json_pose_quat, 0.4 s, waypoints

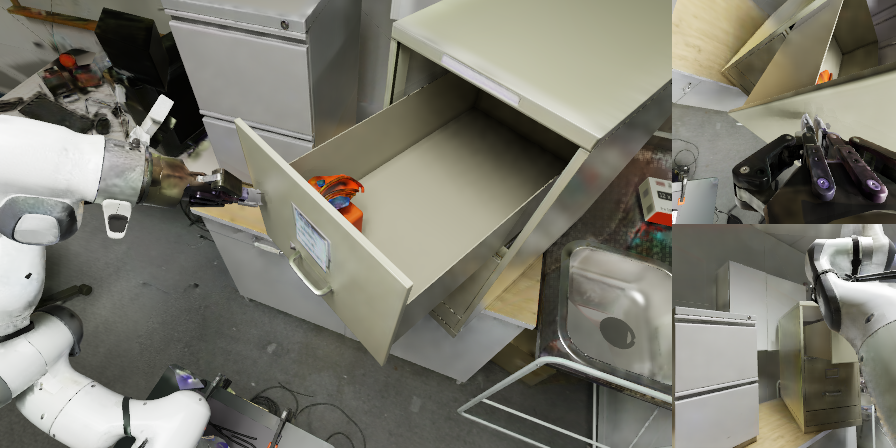R 403 -51 618, 56 -59 -59, 3 -69 73, 0. Camera 98 -350 1105, 52 25 -81, 43 -90 -1
{"arm": {"position": [0.403, -0.051, 0.618], "rotation": [0.373, 0.881, 0.130, 0.261], "gripper": 0.000}}

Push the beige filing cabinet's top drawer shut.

{"arm": {"position": [0.474, -0.094, 0.624], "rotation": [0.363, 0.883, 0.129, 0.269]}}
